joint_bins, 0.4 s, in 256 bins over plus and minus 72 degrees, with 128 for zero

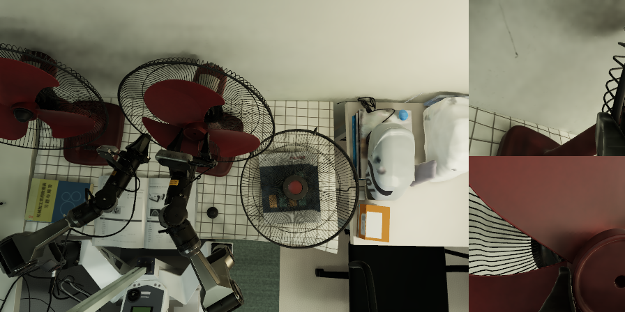R joints 32 72 -77 -64 45 59, 382 -234 441, 96 -18 -20, -16 -98 9, 64. L joints -54 100 -81 -88 -31 40, 399 -62 317, 90 -38 -22, -17 -77 62, 8. Camera 210 -347 1213, 15 0 -99, 2 -100 0

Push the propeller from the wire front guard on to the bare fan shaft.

123 131 127 128 122 129 58 128 128 128 128 128 128 0
